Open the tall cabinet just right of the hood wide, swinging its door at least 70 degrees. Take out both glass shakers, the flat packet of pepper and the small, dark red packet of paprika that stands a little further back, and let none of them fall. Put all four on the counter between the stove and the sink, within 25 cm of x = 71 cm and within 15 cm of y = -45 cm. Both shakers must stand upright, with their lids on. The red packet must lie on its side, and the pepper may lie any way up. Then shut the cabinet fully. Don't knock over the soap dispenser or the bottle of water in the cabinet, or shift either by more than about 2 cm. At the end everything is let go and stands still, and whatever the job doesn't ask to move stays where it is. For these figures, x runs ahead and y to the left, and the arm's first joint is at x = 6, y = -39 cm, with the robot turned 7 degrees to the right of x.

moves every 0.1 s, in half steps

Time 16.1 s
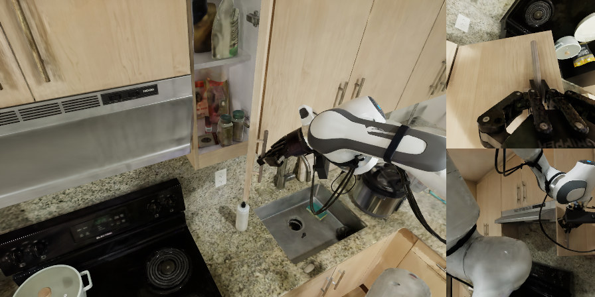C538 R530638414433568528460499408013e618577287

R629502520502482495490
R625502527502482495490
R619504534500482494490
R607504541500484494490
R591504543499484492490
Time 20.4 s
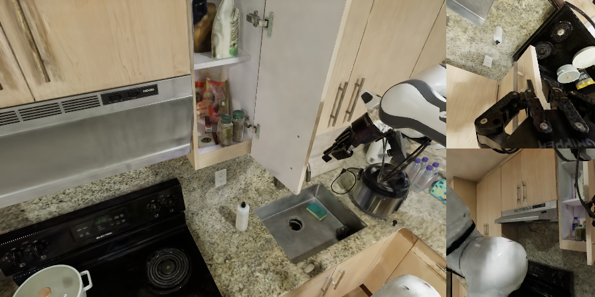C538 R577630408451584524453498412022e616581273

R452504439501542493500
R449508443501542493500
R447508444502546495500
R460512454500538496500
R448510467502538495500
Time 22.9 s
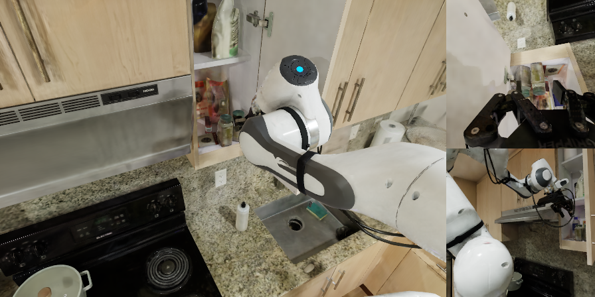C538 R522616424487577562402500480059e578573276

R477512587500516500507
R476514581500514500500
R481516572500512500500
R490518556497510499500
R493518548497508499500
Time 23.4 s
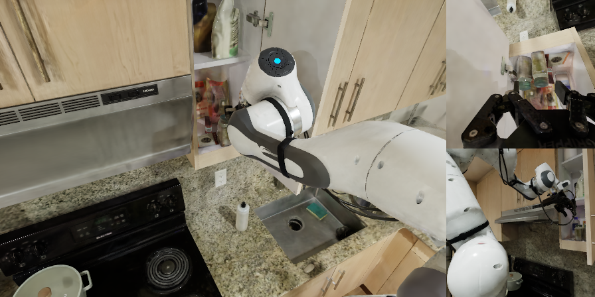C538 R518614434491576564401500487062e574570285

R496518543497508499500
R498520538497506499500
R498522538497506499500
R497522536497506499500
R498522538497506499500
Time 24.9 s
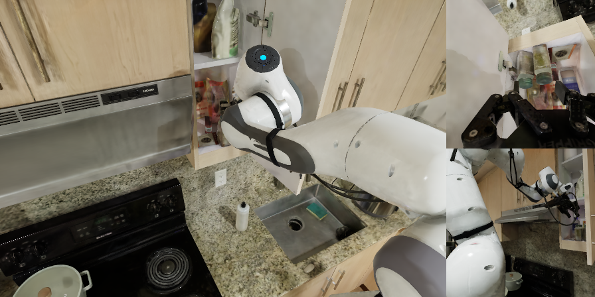C538 R516616442495577564400500492062e571569294

hold
R500498496
R500498496
R500498496
hold
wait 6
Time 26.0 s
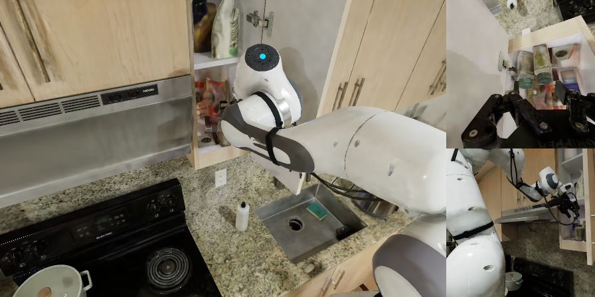C538 R516616442495577564400500492062e570569294

hold
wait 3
R488522503494498500506
R474540506485496500506
R456562513476494499508
R441574526470492501500
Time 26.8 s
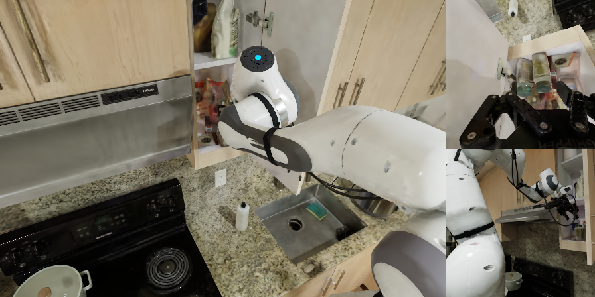C538 R514621441496581558400502491070e570569297

R437572536469492504500
R446570558475494503500
R456566574481496506500
R466560582487498505500
R473554582491498506500
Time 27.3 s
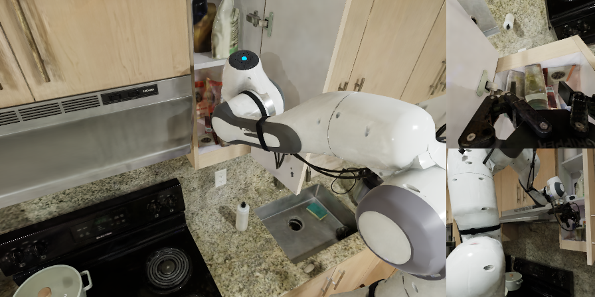C538 R509634448495588548401501488072e571569313

R478536565496500506500
R475526555498500505500
R473520550
R473512539
R473514535500500506500
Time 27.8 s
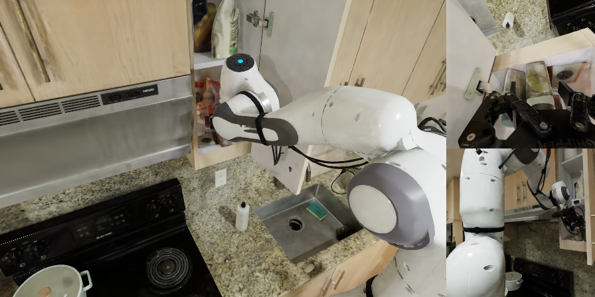C538 R508639455496589546401501488072e572571324

R474514532500500506500
R474510527500500506500
R477506522500498506500
R478504520502498506500
R479502517
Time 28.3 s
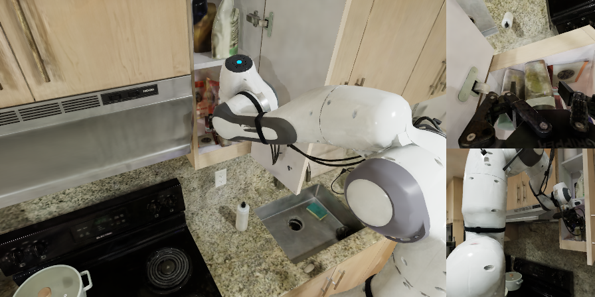C538 R507641457496589546401501488072e573572327

R481502516502500506460
R481502516502500506460
R483502516502500506460
R487502512501500504460
R492502507501500502460
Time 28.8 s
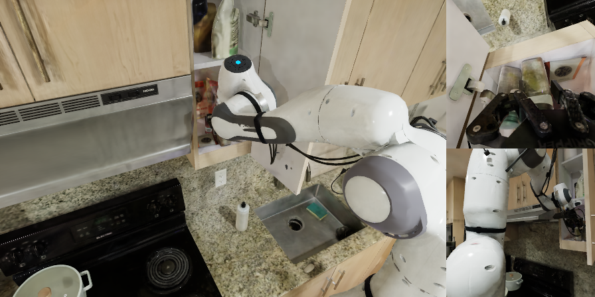C538 R505641459494588547401499488049e573572328

R496502501498500501460
R497502499498500501460
R501502497500500500460
R500502496
R500502496
R502502495
R502502495
R502494495
R503484492
R503478492
R505470491
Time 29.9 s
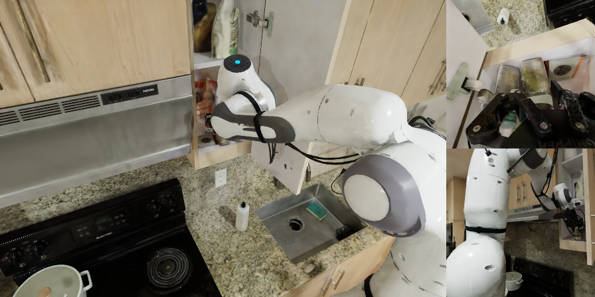C538 R504641459493588547401499488049e572573329

R505470491
R507470491
R507470491
R507472491
R507472491
R508472493
R508474493
R506482493
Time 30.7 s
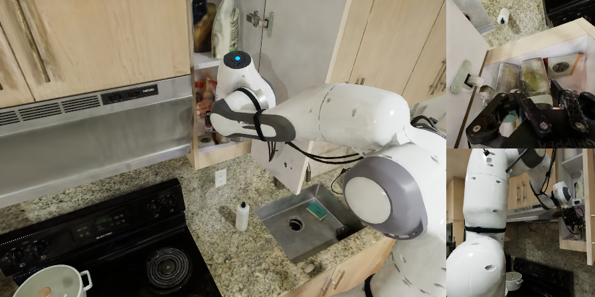C538 R504638459493588547401499489049e572572328

R507492497
R506500500
R505506502
R504506505
R503506503
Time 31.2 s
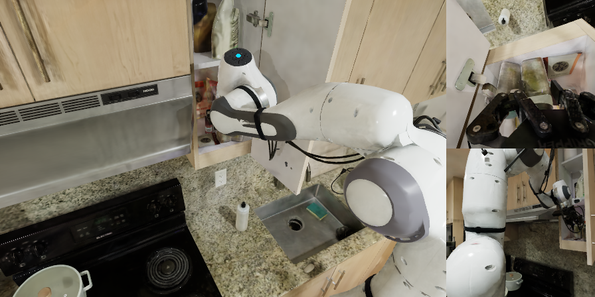C538 R505636458494588547401499488049e572572327

R501506504
R499506503
R498506501
R498506501
R498504501
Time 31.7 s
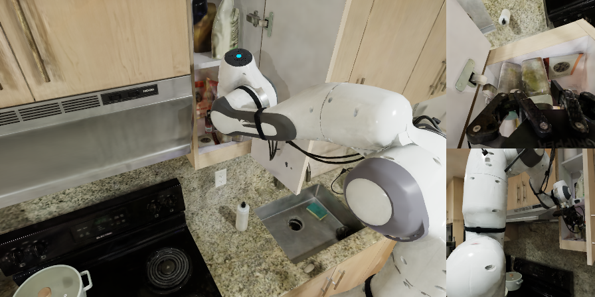C538 R505637458494588547401499488048e572572327

hold
hold
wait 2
R493498477500492500490
R488498453500486500490
R501502428501490502490
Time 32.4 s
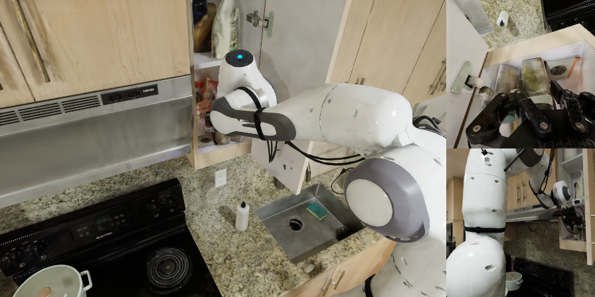C538 R503638456491589545401498484048e572572325

R519502408502498499490
R538504396504506499490
R539500420505508496490
R543520431507504495490
R543542442507500497490
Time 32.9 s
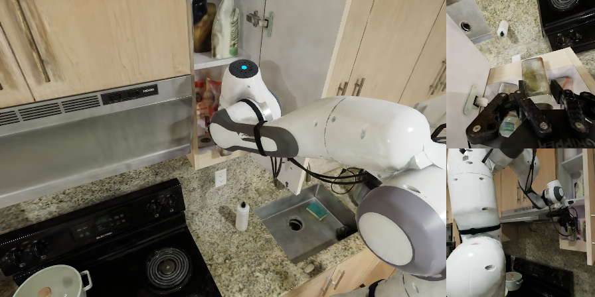C538 R506640442491589545401498484048e571569312

R542564444506496498490
R536552455
R523556461504490499490
R512560465504482500490
R504574466503476501490
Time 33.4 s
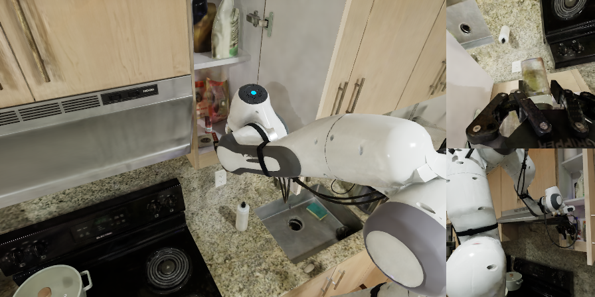C538 R510653436489589544402499478048e571569306

R503564471503478501490
R502568473503478501490
R497572475503476501490
R492582475503472501490
R492570480503478501490
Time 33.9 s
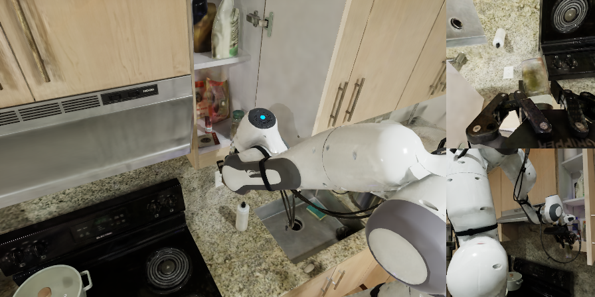C538 R510667431483589543407499464048e572569307

R491574484501478502490
R489578489501480502490
R487588490501478504490
R486574493501482502490
R486580497501484502490
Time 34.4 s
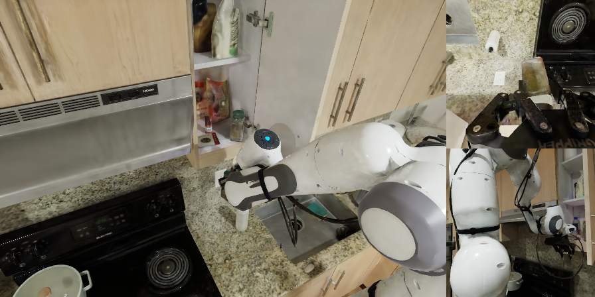C538 R510682428477589540412499453048e572570315

R484582502501486502490
R483590507503484501490
R483576507503488501490
R484580513503490501490
R481584518503490501490
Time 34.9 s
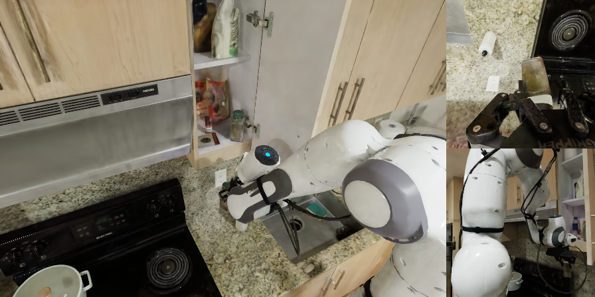C538 R509697429474589539416499446048e571573328

R478590522501492502490
R476576520
R470578527
R467578535
R466586539501502502490
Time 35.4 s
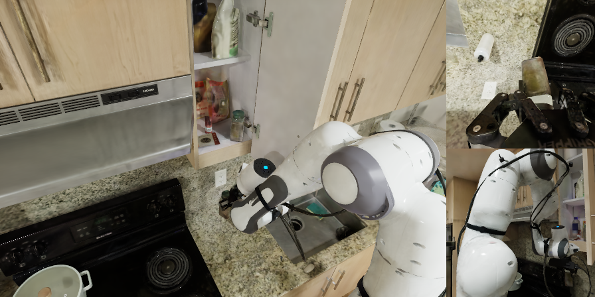C538 R509711431473589538417499444048e568579341

R468574534
R469578536503504501490
R468582539
R469590540503504501490
R471576535
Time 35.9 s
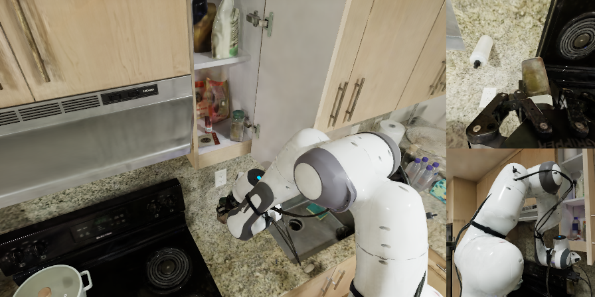C538 R506726436474589538416499445048e561588351

R472582537501504504490
R474584536501506504490
R473592539503508503490
R475578534503506501490
R472584533503508501490
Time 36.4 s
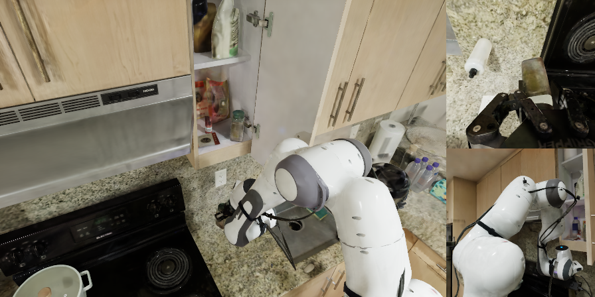C538 R505739440475589538415499447048e555598360

R471586531501508502490
R473592535503510503490
R473578530503508503490
R476584531503510503490
R475590529503510503490
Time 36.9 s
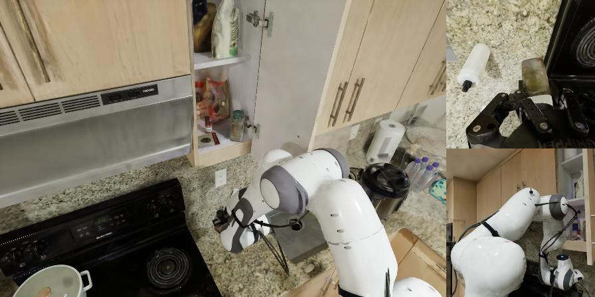C538 R503755444477589539413499451048e549611366

R476596531503512503490
R476582527503510503490
R476586527503510503490
R475588529503510503490
R476596531503512501490
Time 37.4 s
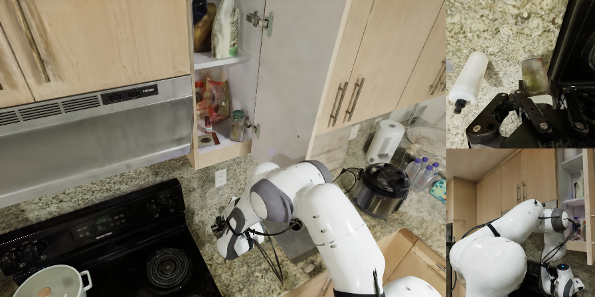C538 R502770446479589540411499455048e544625370

R477582529504510500490
R476586527504510500490
R475592525505510502490
R476598527503510503490
R479578523503508503490
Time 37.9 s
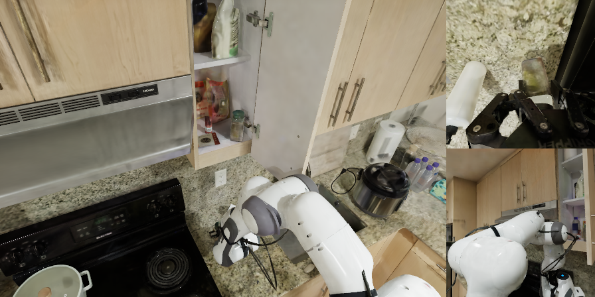C538 R501785449481589541408499460048e540640372

R482576520505506502490
R483570517
R484564513
R483552511
R485546510
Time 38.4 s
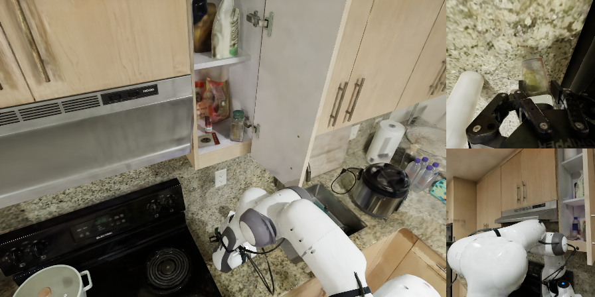C538 R501796450481589542408499461048e539651372

R485540510
R485534510
R486532508
R487528505
R487528505
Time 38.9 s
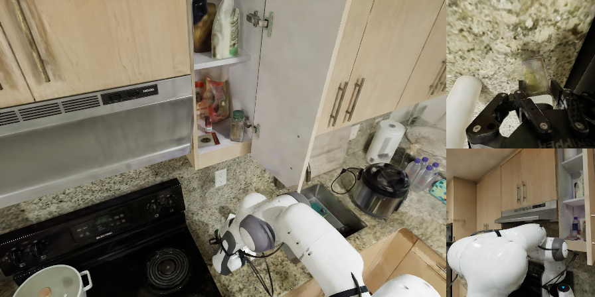C538 R500800451481589542408499461048e539656372

R486528503
R488524503
R488520503
R488516503
R488512503
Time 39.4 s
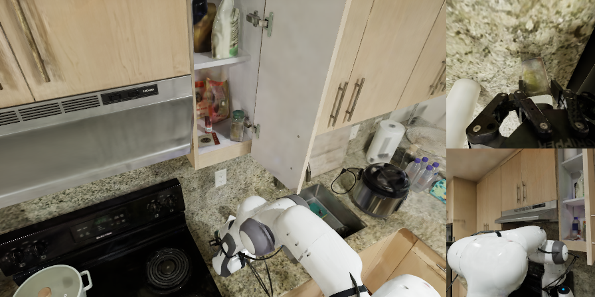C538 R500803451481588543408499461048e539660371

R488510503
R490508502500502500522
R490508502500502500522
R491508499500502500522
R495508498499502498516
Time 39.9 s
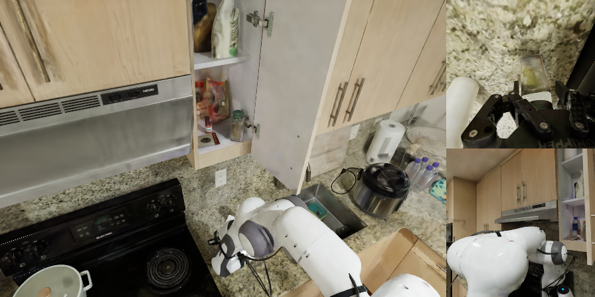C538 R499803452481588544408499462067e539661371

R500510494497500499507
R504510494
R506508498
R506504500
hold
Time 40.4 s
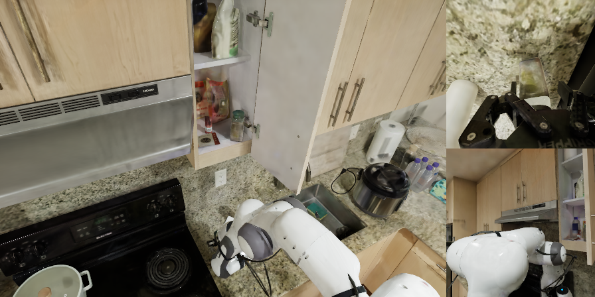C538 R499804451481588543407499462070e538662370

hold
hold
hold
R497498497
R494498496
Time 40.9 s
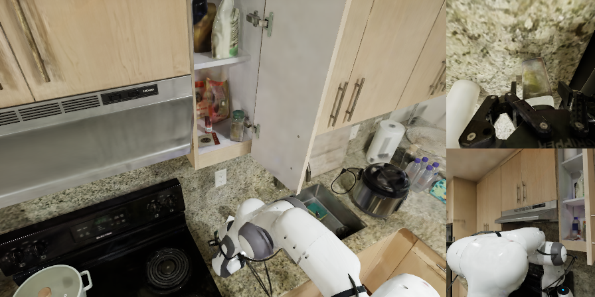C538 R499804452482588543407499463070e539662370

R494498496
R497498497
hold
hold
hold
